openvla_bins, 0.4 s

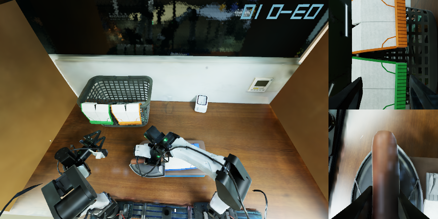R -90 262 712, -50 60 62, -4 -73 68, 29. L -343 140 756, 47 -66 59, 2 67 74, 58. Camera 862, -2 -65 -76

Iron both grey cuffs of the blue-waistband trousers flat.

127 108 112 129 127 129 0 128 128 128 128 128 128 140
